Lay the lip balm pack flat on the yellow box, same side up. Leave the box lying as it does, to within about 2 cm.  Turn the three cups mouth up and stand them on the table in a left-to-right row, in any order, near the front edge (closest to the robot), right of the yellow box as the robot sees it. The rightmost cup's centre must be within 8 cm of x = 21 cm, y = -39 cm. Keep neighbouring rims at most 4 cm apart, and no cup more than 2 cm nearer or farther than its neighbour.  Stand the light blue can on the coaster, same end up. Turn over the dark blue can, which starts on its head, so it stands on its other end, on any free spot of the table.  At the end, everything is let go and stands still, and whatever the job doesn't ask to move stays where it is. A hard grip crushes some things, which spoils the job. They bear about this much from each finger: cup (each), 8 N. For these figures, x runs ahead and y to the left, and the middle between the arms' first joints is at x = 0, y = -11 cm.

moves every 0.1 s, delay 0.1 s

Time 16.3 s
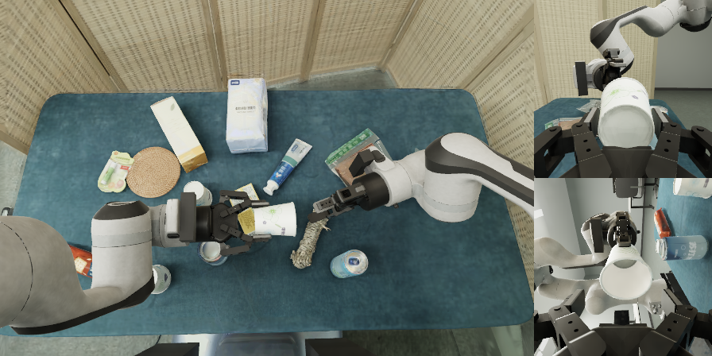C570 R525662289408501462501600499085e626597221 L505663286600502507507499400058e429556226

L503499499
hold
hold
hold
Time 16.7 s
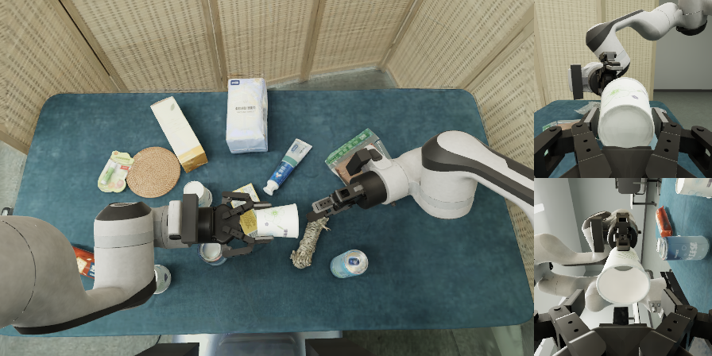C570 R525663289408500460500600500085e627598223 L506662286600501506506499400058e429556226

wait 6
R488500495
R475500490
R468500489
R472499491
R483499495
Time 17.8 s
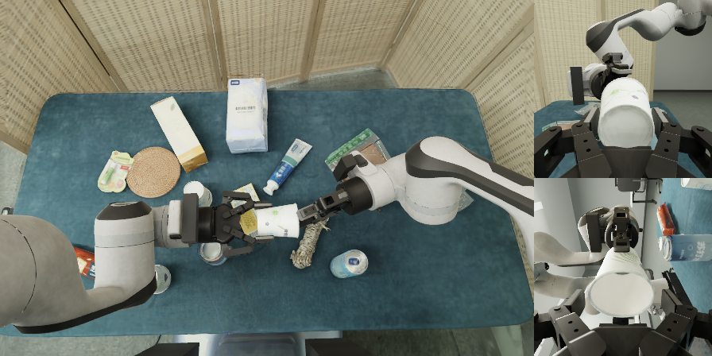C570 R515663285409501459501600500085e626598224 L506662286600501506506499400058e429556226

R487499495e503505500
R491499497e503506500
R493499498
R498500499
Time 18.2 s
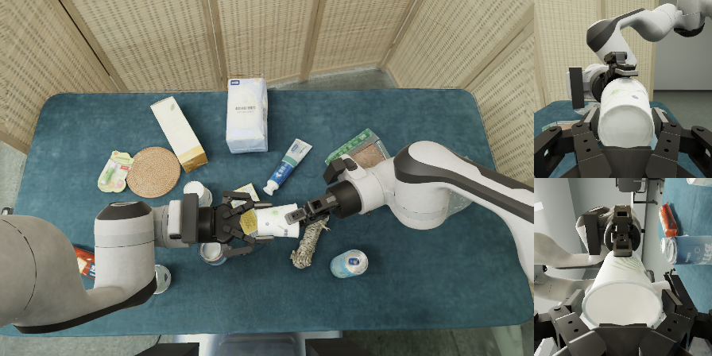C570 R511663283408500460500600500085e626599224 L506662286600501506506499400058e429556226

hold
R499500500499500500485
R499499500499500500485
R499499500500500501488
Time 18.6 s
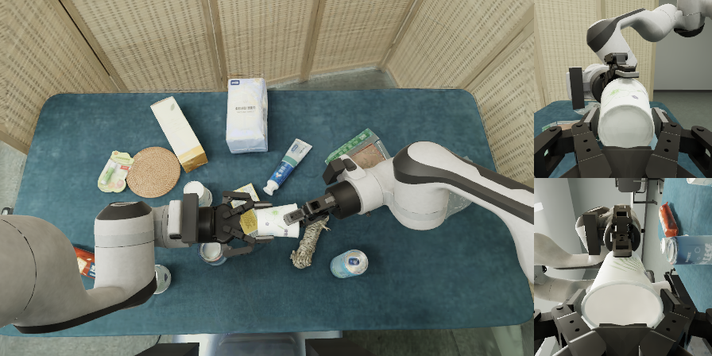C570 R510663283409500460500600500073e627599224 L506662286600501506506499400058e429556226

hold
hold
hold
hold
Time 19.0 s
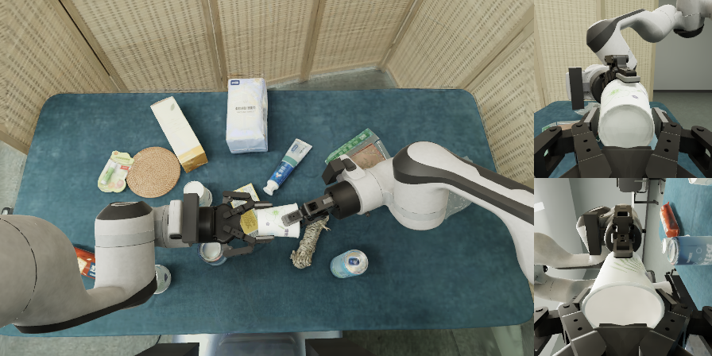C570 R510662283409500460500600500070e627600224 L506662286600501506506499400058e429556226

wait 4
L500500500500500499518
L499500500500500499518
L500500500500500499515
L501499499500500500507
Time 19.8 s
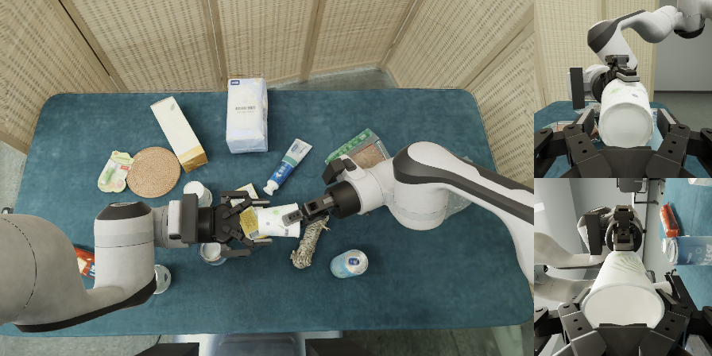C570 R510662283408500460500600500070e627600224 L505663286600500506506499400076e429557226

R505500500 L489499499
R510500500 L475499498
R518496494500500493500 L463499498
R522491486500500486500 L463499497
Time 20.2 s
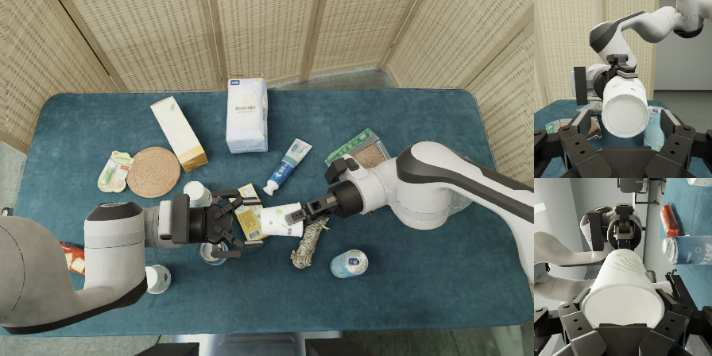C570 R514662284408501460501600499070e625596220 L497662286600501507507499400076e427556225

R523486481501500482500 L468503504496497505469
R522487481501500484500 L470507512492493510469
R522490483501500488500 L471508515492492512472
R523492483501500489500 L471508514493494509481
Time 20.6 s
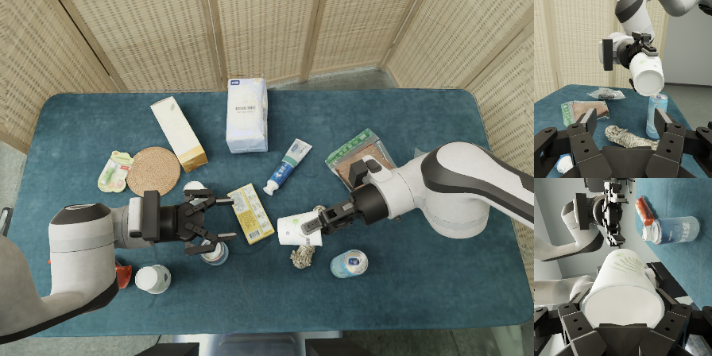C570 R524657277411522460524597501070e620581207 L483665290598513514515492401055e425554221

R523492482501500489500 L470510514494495508491
R523493482500500489500e486483466 L469510515494495508500
R523494482500500489500e487487467 L470509515493494509500
R523496482501500489500 L471508514493494509500
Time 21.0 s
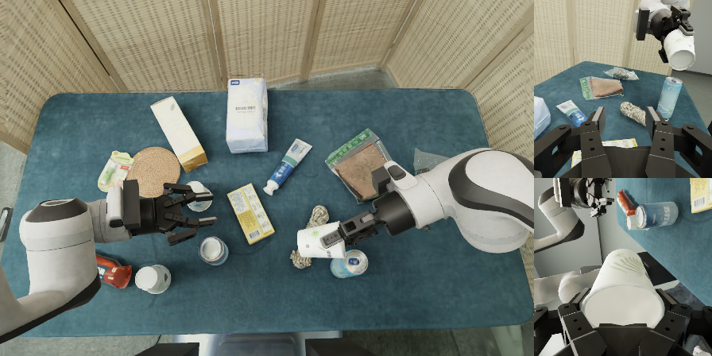C570 R533654271415536461538592502070e614573194 L470669296594526521525485404045e425553218

R524498481501499489500 L470508514494495508500
R524501481500499489500 L470509515494495508500
R523502483500500490500 L469510516493494508500
R523505483500500490500 L470510515493494508500
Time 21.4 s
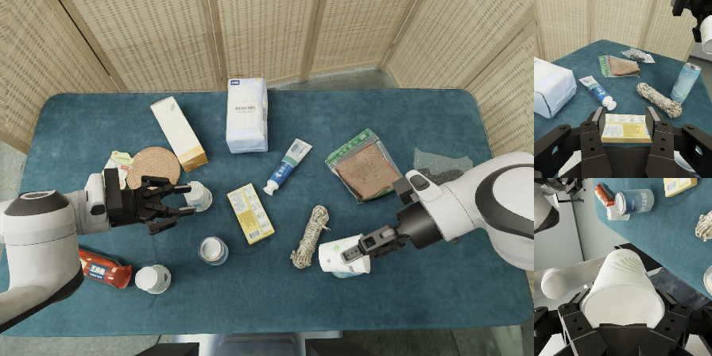C570 R544654264422548461552586503070e609570182 L457673302588540526536480409045e424553216

R523508482501500489500 L470510515493495508500
R522509483501500489500 L470510515493495509500
R521512483500500487500 L470510516492494510500
R521515484500499485500 L470510515491492512500
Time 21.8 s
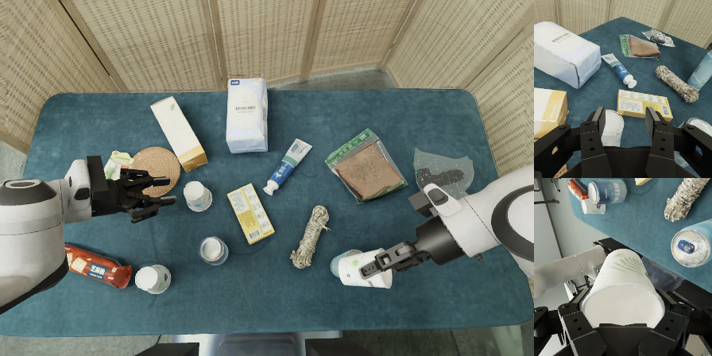C570 R554657257431561462565576503070e603568173 L444677308579554528547476415045e423553217

R519518486501499484500 L470510515491491513500
R517520487501500484500 L470509515490491513500
R517523487501500485500 L471509515490492512500
R516524487501500485500 L469510515490492512500
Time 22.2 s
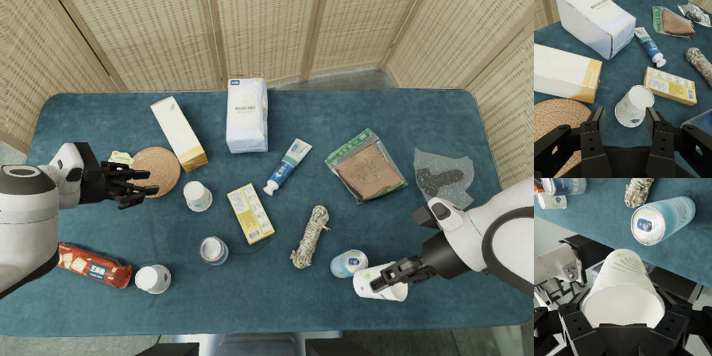C570 R562665252446575462580560505070e598566168 L431680314564571529562475426045e423554218

R514525490501500484500 L469512515490491513500
R513526490501500484500 L469511515490491513500
R511528492501500484500 L471509515490492513500
R510529493501500484500 L469511515490492512500
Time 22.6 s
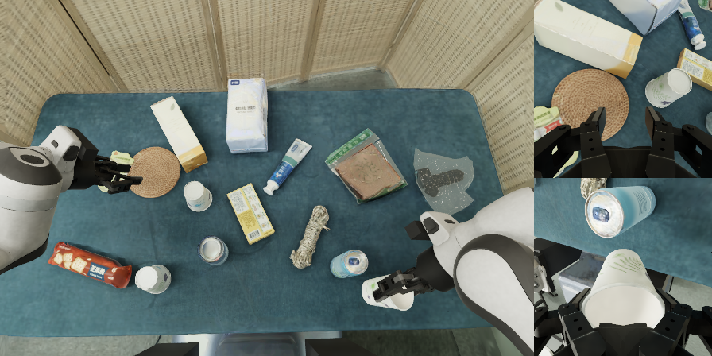C570 R567675248464586464592540505070e593564166 L418684320546585525576478438045e422555222

R507529495501499484500 L468513515490491513500
R506530496500499484500 L470513515490491513500
R505530498500500484500 L470513514490492513500
R503531499501500485500e488485530 L470513514490492513500
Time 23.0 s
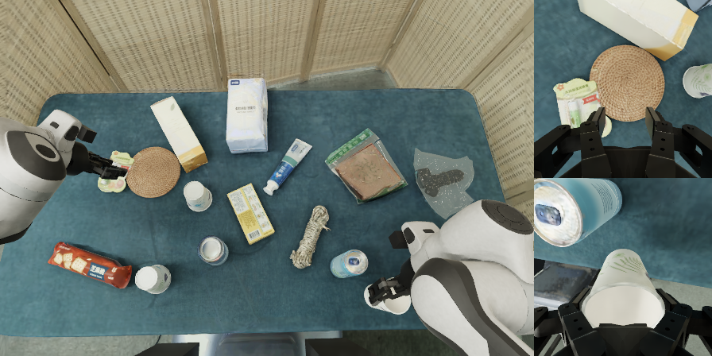C570 R570687247485592464598518506070e588560171 L405689326526595517586485452045e421558228

R500518500501500491500e495493518 L481508509494495508500
R500516499500500493500 L486509508494495507500
R503516500500500492500 L485510506494494507500
R502521500500499491500 L480512508493495508500
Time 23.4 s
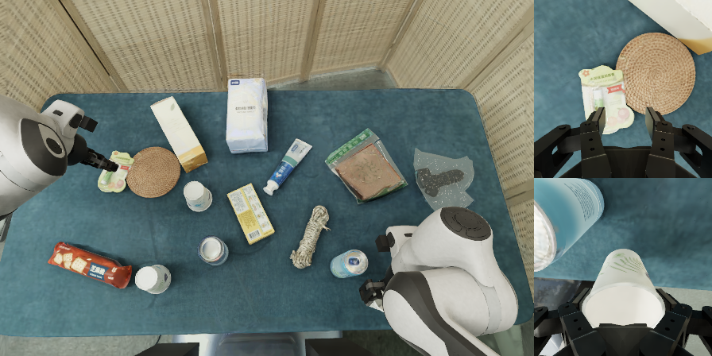C570 R571695247497594465600505505070e584556180 L397693329513599509592492461045e420562234

R498513500500499494500 L490507506496497504500
R500509500 L495506503497498503500
R502510500 L496508501497497504500
R501513499 L495511502497497504500
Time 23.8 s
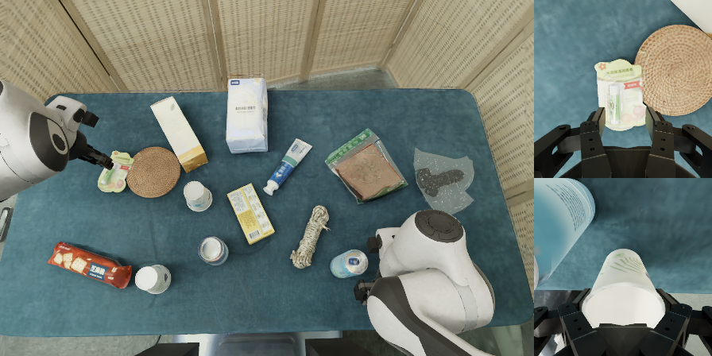C570 R571700247502594466600500506070e581553189 L393696331507600504594495465045e420565239

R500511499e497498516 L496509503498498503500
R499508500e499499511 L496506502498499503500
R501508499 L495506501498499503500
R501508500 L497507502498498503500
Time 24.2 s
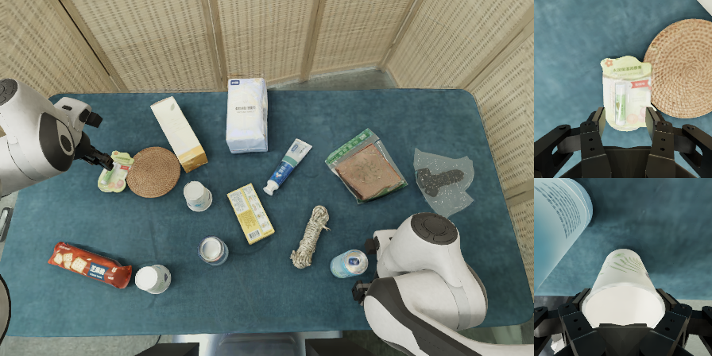C570 R571703247502594466600500506070e579552195 L392699332503600502594498467045e421567242

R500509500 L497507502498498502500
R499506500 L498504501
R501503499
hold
